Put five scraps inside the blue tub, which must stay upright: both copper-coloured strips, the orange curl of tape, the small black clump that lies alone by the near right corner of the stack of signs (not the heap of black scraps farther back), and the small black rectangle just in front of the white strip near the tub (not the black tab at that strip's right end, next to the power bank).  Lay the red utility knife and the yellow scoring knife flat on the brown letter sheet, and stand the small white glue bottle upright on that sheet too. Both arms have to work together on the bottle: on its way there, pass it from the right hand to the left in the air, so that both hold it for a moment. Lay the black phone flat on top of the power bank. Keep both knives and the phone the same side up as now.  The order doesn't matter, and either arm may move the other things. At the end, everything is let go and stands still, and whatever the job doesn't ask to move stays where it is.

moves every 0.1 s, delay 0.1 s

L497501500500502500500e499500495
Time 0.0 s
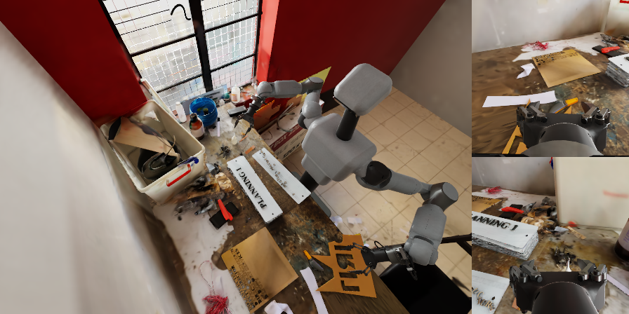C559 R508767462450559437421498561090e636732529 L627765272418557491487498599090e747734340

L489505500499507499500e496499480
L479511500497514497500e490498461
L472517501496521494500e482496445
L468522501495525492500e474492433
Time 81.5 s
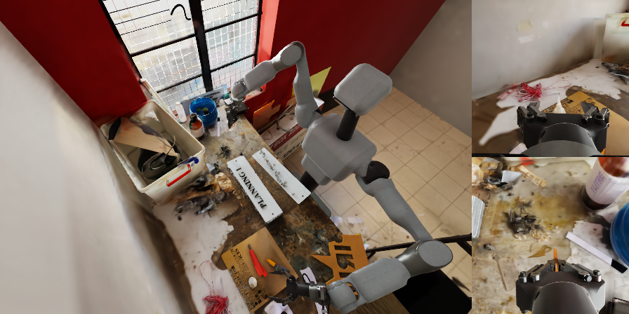C559 R487779483478596484440499580007e575646491 L537765249410542511512500599088e682706273

R435465538498509506494e477513500
R439463535497508506494e478513501
R446464531497508506494e480513501
R453466528498507506494e482512501
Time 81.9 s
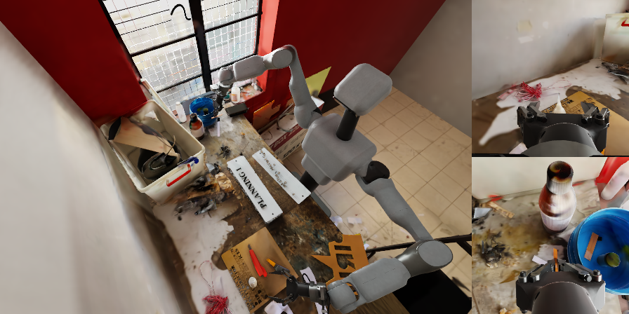C559 R462765497469594483450499586007e566651491 L537765249410542511512500599088e682706273

R463470522498505505494e485511501
R472477517498504504494e489509501
R484487510498502502494e492506501
R494496504e496503501
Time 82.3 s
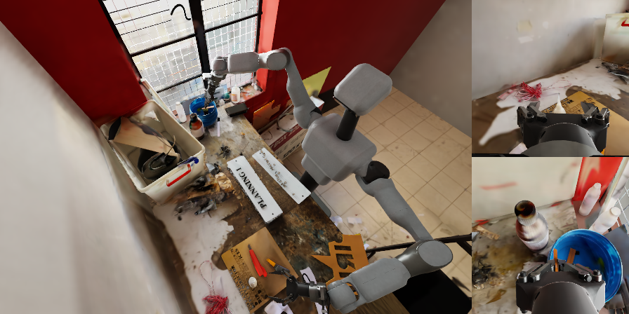C559 R449753505462591482456499590007e561654491 L537765249410542511512500599088e682706273

R498500501
hold
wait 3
R494511500e493507502
R481540501e477525508
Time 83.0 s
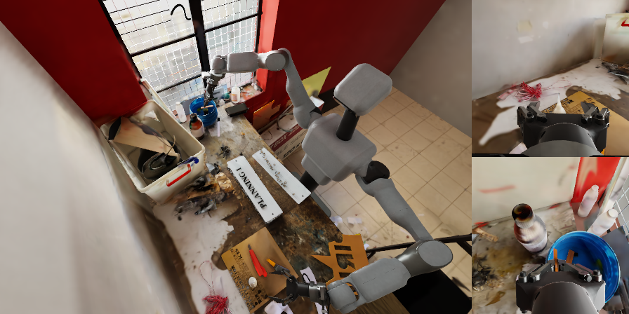C559 R448753506462591482456499590007e559657492 L537765249410542511512500599088e682706273

R471574507500502499494e464548516
R475595518499505497494e462564522
R485592529499507498494e471564523
R496566528500506499494e485545517
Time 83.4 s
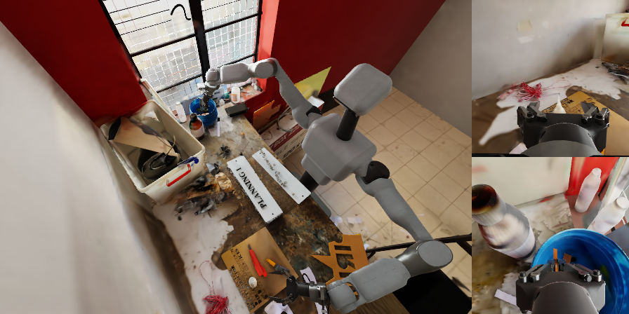C559 R437779511461591484460499591007e549672497 L537765249410542511512500599088e682706273

R501531514e495521508
R499506503
R497498500
R498499500
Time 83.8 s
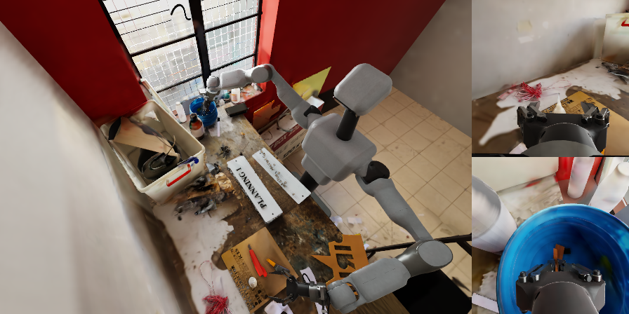C559 R437792516462591485463500593007e545682501 L537765249410542511512500599088e682706273

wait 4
R500499500500500500515
R500499500500500500515
R500498500500500500512
R500498500e495496491
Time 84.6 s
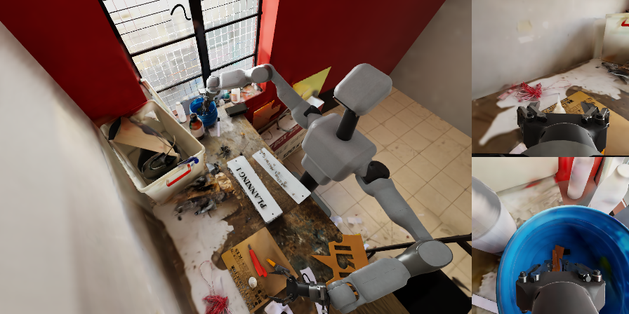C559 R437791516462591485463499593019e545682501 L537765249410542511512500599088e682706273

Re495496492
R502500503
R502501502
R501501501
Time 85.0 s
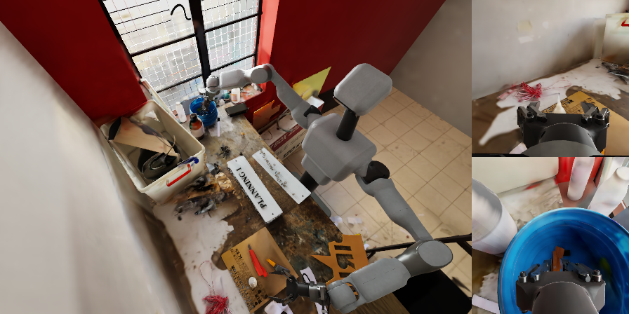C559 R436791516461591485463499593020e544680499 L537765249410542511512500599088e682706273

hold
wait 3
R501489494500497500500e503493499
R507461480499489501500e512475495
R518428470500482502500e525455492
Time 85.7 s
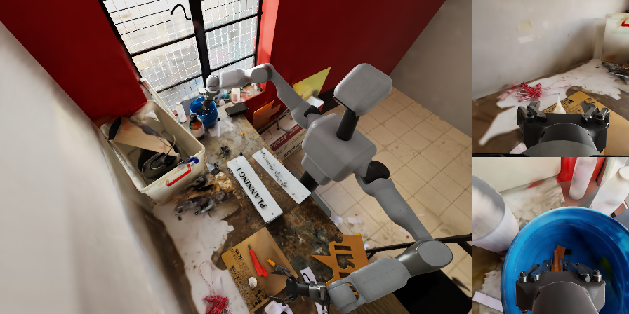C559 R439786512464591482457501590020e548675498 L537765249410542511512500599088e682706273

R531409476501480502500e538444492
R539414488501483501500e543449495
R532442500502490501500e534467498
R514474502501497501500e517485500
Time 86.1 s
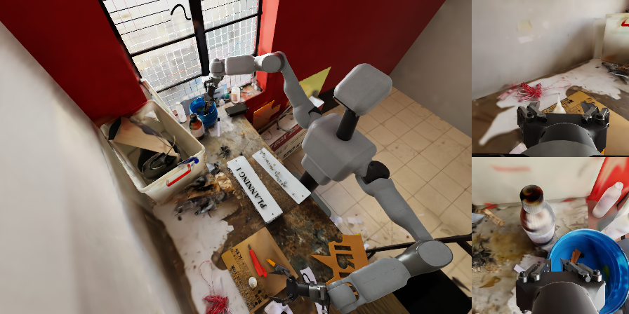C559 R452756506468592476437499578020e558660496 L537765249410542511512500599088e682706273

R504493499
R501500499
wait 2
R504505496500498499500e500500500
R511517484502491498500e500500500
